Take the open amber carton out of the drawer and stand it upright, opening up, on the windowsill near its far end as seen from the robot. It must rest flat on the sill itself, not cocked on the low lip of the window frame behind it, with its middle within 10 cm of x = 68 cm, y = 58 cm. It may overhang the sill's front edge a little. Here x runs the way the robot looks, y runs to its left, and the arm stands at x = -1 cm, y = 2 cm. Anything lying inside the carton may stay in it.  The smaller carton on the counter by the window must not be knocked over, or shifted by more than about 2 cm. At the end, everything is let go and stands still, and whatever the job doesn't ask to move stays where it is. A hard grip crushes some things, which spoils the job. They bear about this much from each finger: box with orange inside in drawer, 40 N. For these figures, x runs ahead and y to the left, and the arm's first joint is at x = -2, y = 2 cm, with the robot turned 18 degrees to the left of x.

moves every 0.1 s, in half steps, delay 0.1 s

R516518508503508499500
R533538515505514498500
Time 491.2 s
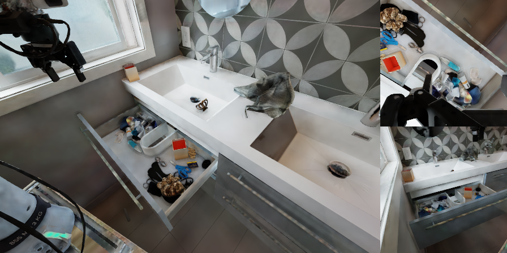C544 R407554355500600496401501514087e367481245

R559566521508524497500
R580588522508532497500
R596604525509536500500
R604610527511536501500
R606612528513536500500
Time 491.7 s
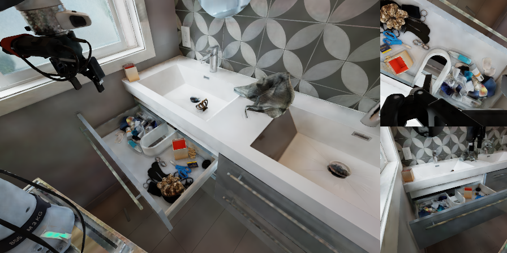C544 R419568360500600502405499531087e369478252

R605614529515536500500
R603614530520536505500
R602614532523536507500
R598614535525540507500
R600614536528540506500
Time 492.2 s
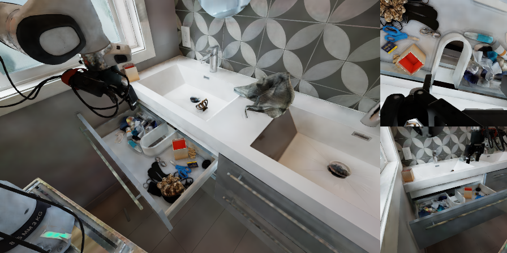C544 R438589366500599516415491552087e378473268

R597616532526540501500
R596620531524542496500
R584620528517542488500
R579618526508542482500
R569612521501542478500
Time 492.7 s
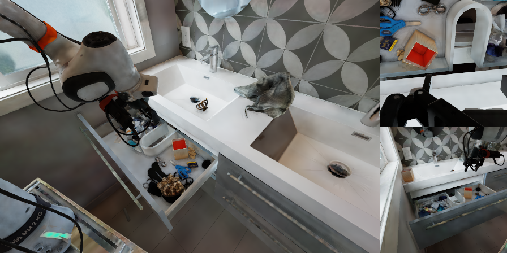C544 R454609371508595531433482572087e390474290

R567606522497544474500
R561602526494544475500
R554602525492544479500
R550602521493544481500
R550598517496546485500
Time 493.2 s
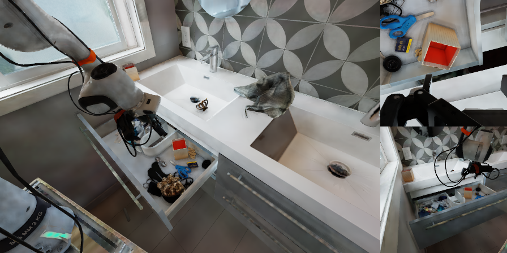C544 R462627374529593523453493588087e397483316

R543590516498544486500
R537580515498542486500
R530562516496538485500
R525548518495534482500
R520526518497520483500
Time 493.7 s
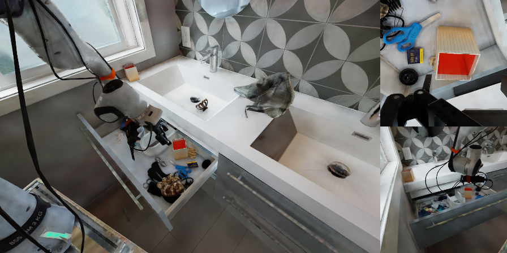C544 R467642374539591511477498597087e401495333

R518512517497510488500
R518504504499506493500e483520523
R521496499500504496500
R516492499
R511492501
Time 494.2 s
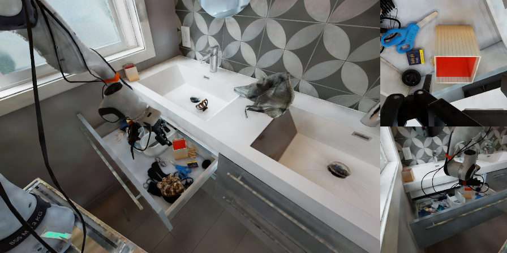C544 R468644376544590509481500598087e396501340

R505494503
hold
hold
R496502500
hold
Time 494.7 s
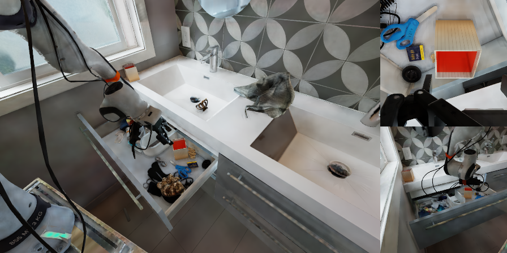C544 R469643377545589509481500598087e396501340

hold
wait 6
R504516495
R507532494499500497500
R517550497
R524562500
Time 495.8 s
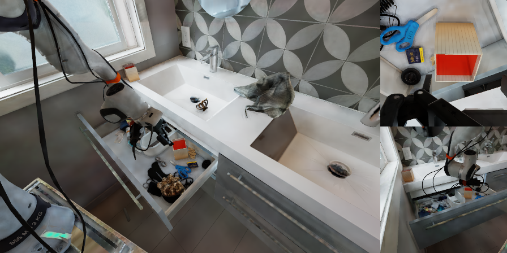C544 R470646376544590509481500598087e399503341

R527566504
R529564514e543558527
R528556520e533554524
R527550522
R525538518504500495500
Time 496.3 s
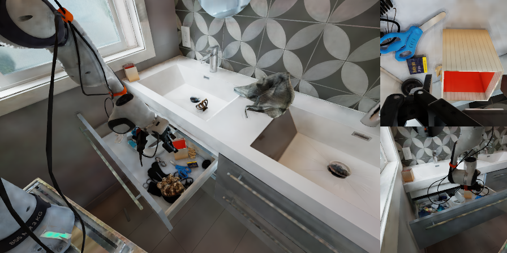C544 R474657375543590507481502598087e407510344

R522528515
R517520515504500495500
R511512514506500496500e508516506
R505508518506500496460
R502504514504500497460
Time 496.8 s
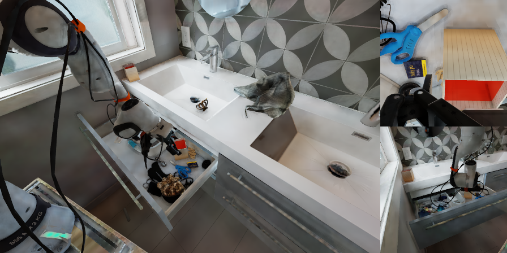C544 R477661376544590508481501598084e410514345

R498500508504500497460
R496500509504500497460e499504502
R494500508503500499460
R496500505501502498460
R496500505501502498460
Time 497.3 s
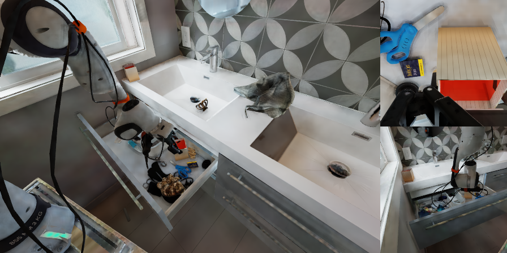C544 R478661376544589508481500598072e410515346

R496500505e502502501
R496500503e505502498
hold
hold
R497490496
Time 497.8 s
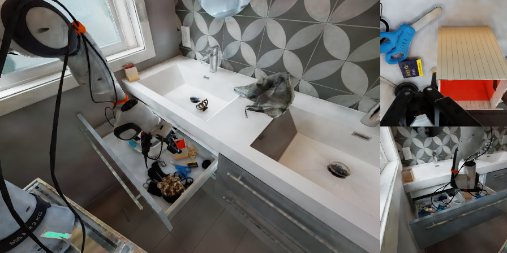C544 R477661376545589508481500598072e409515346

R495478496501500498490
R494472495502498496490
R490466493
R491470491e483472490
R493472492e483472490
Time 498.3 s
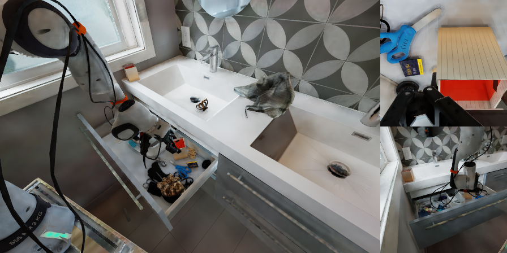C544 R476660376547588508482500598072e409515346

R495474496
R493478497
R495480497
R495482497
R495484497
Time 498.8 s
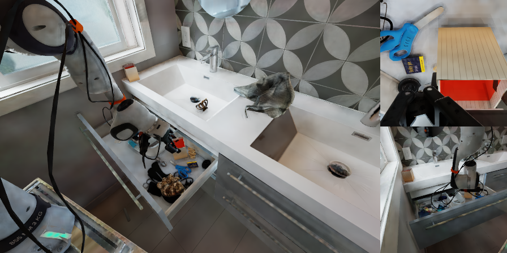C544 R476658376548587509481500598072e408513345

R494490499
R496494500
hold
hold
R502504501
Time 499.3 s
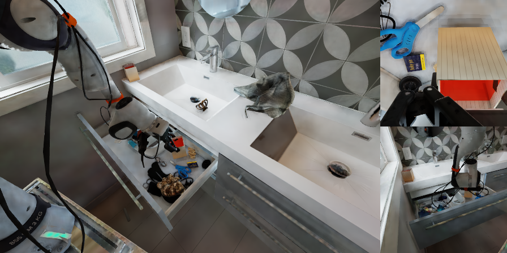C544 R475656375546588509481500598072e407511345

R502504501
R502504501
R502504501
R502504501
R502504501
R502504501
R502504501
R502504501
R502504501
R502504501
R502504501
R502502501
R503502504
R503500504
R503500504
R503500504
hold
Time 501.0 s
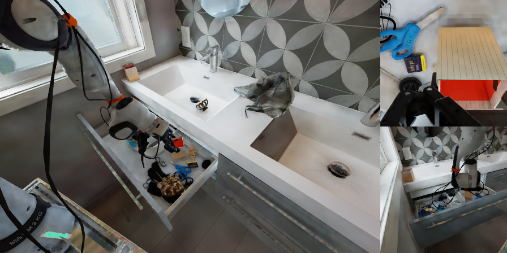C544 R475657375546588509481500598072e407511345

hold
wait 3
R498482495
R493466492501500498490
R488446488503498499490
R483428483504496500490
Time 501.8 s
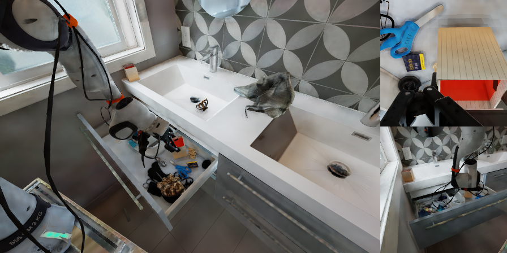C544 R476656376548587510481500598072e407510343

R472420476503486504490
R462420473501476507490e495406425
R452418466500466513490e508394398
R446416459500462518490
R442398464503460521490
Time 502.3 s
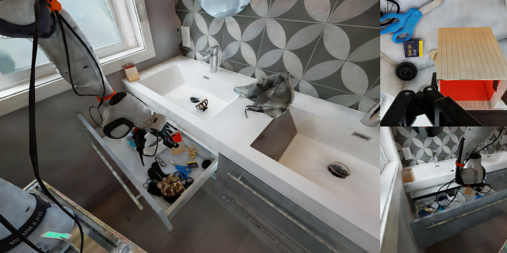C544 R473646375544588517466498594072e407499333

R438380471507458523490
R441354485507456519490
R442336491505456513490
R445328494499458506490
R445328494494460499490
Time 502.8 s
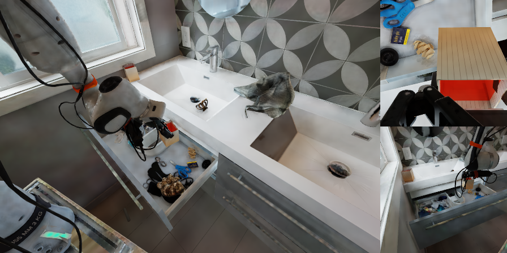C544 R466624377529590532444489582072e405483310

R447336500487462494490
R445342510485462491490
R445352523483464490490
R450362532481466489490
R453374553480466491490
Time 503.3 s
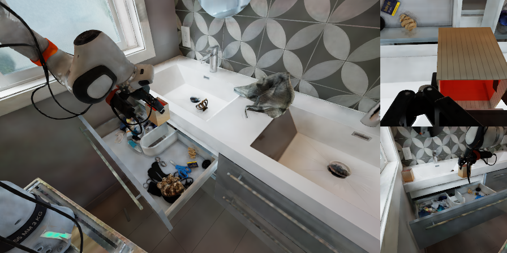C544 R457596385525591533426496567072e387473292

R456384570479466492490
R457400588479464497490
R456412603479462501490
R459426616481460507490
R465438627482458511490
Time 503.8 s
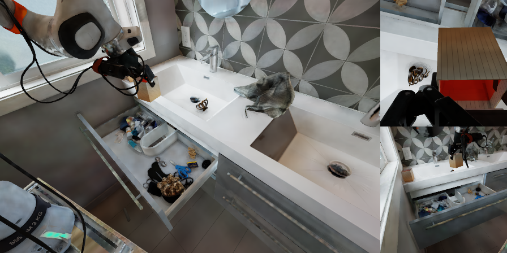C544 R449577401521594528413505550072e381472290

R465446636484454515490
R464448644486452516490
R456448647491448514490
R447446647494444513490
R441444645498442510490
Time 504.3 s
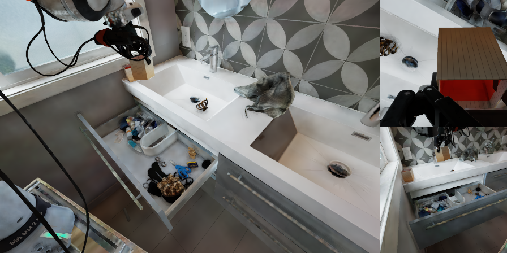C544 R442565425510596526403503523072e390475301

R438442643499442506490
R437444640504444506490
R437448640505444504490
R434458637506442505490
R429466637508442506490
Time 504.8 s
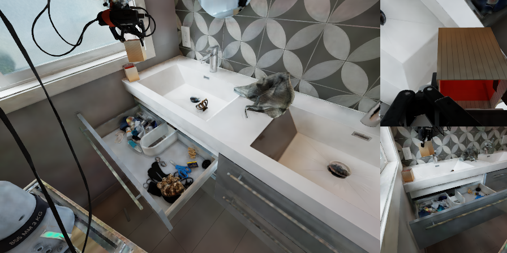C544 R430555450499595531401502490072e398482314

R419478635508442506490
R412488631510442507490
R403500627509444509490
R398508620510446511490
R393518611510448511490
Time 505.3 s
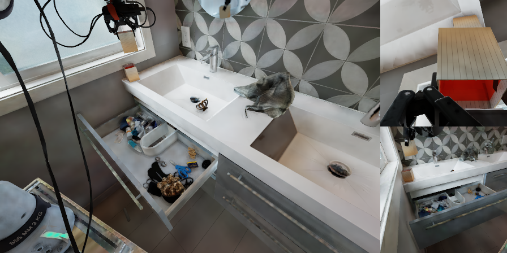C544 R413553472484593534409500458072e403494330

R389526605510450511490
R397526593511456510490
R405526581509460509490
R425518566507466503490
R440510553506470501490
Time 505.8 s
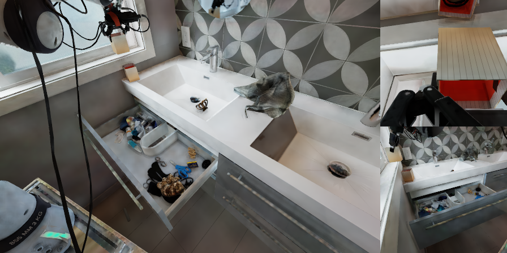C544 R395560487471590534422499437072e402509344

R462500535504480500490
R477494520504486502490
R489490510502490501490
R495490502500492500490
R491490500500492500490
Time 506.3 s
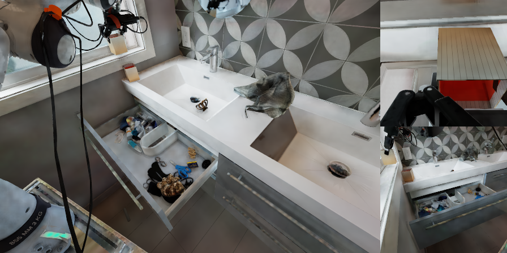C544 R392561492469589534426500433072e399518351

R487492499500492500490
R487494499500492500490
R491498500
hold
Re501496498
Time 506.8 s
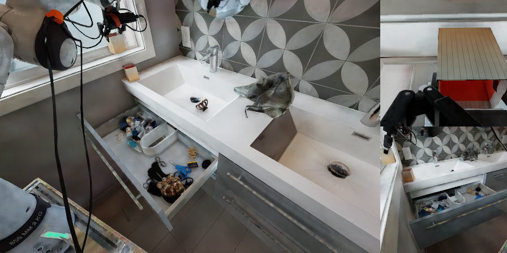C544 R390560492468589533428500430072e399519352

Re504492495
Re504490495
Re503488493
Re503488493
Re503488493
Re503488493
Re503488493
Re503488493
Re503488493
Re503488493
Re503488493
Re503488493
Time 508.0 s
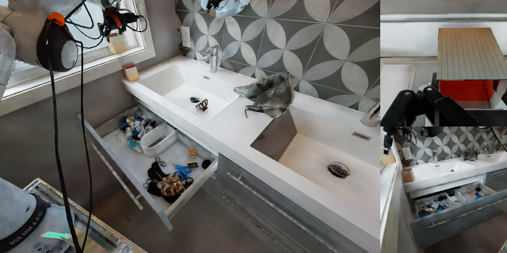C544 R390560492468589533428500430072e398520352

R499496497e503488493
R499496497e505486494
R499496497
R499496497
hold
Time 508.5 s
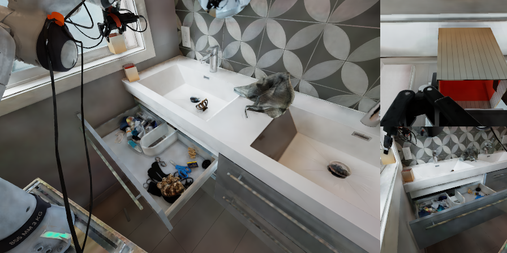C544 R390560492467589533428500430072e398520352

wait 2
R499502497
R499504497
R503508495
R506512492
R508512493499500497490
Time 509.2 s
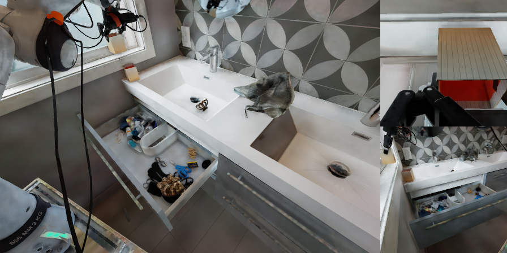C544 R390560492467589532429499430072e398520352

R509514495
R510514498
R507514499
R506516501
R505516503
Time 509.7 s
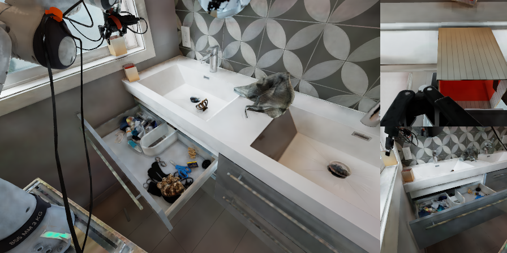C544 R391563490468590531429499430072e399518351

R503512504
R502512505
R500514504
R500516504
R500500500500500500490
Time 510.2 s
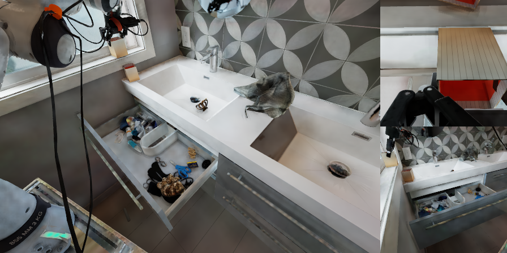C544 R391565490469590531428499430072e400517350

hold
hold
hold
R500500500500500500515
R500500500500500500515
R500500500500500500515
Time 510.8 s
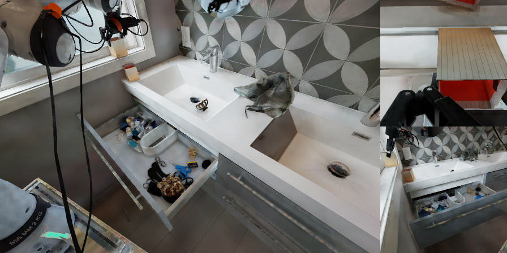C544 R391565490469590531429499430078e400516350

R500500500500500500509
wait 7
R505486498
R510472493
R520444481
R530420468
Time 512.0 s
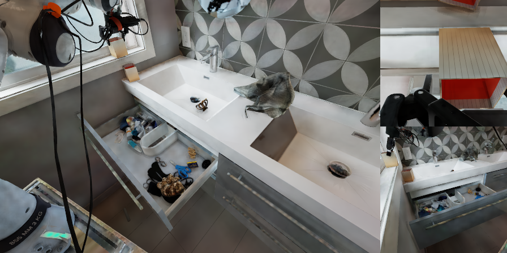C544 R393562489469590531428500430087e401515349

R539404454
R545396446
R540406448
R532422451
R515454467
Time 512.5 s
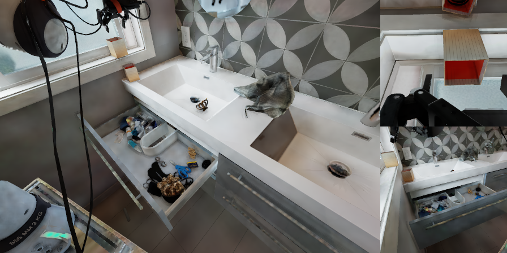C544 R402544481471590532427500431087e403509344

R500482482
R491500491
R488508497
R488508497
R490504498
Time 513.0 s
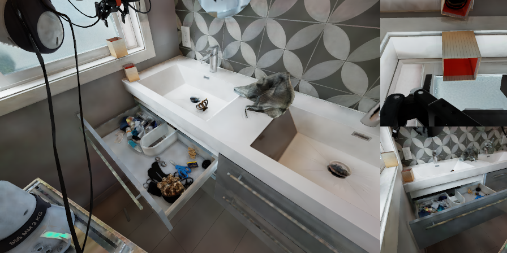C544 R403541479470590531428500431087e404506342

R494502499
hold
hold
hold
hold
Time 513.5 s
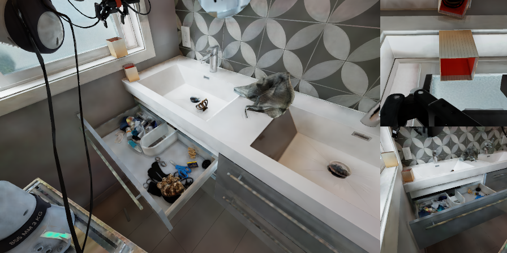C544 R402542479469590531429499430087e404506342

hold
hold
hold
hold
hold
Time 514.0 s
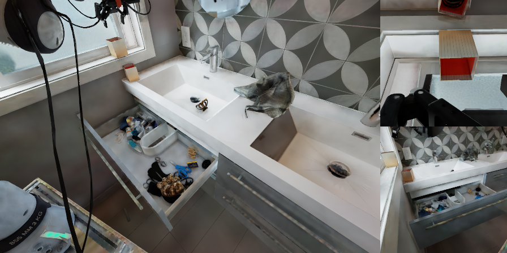C544 R402541479468590531429499430087e404506342

hold
hold
hold
hold
hold
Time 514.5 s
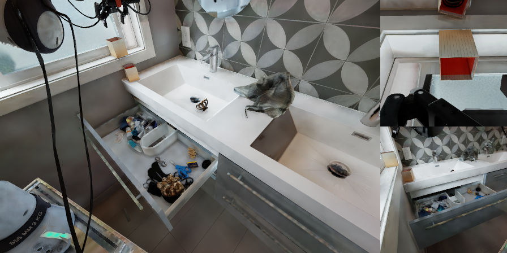C544 R402541479469590531429499430087e404506342

hold
hold
hold
hold
hold
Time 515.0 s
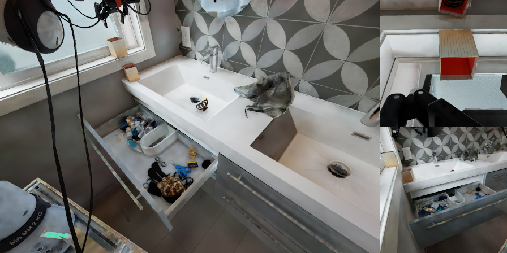C544 R402541479469590531429499430087e404506342

done
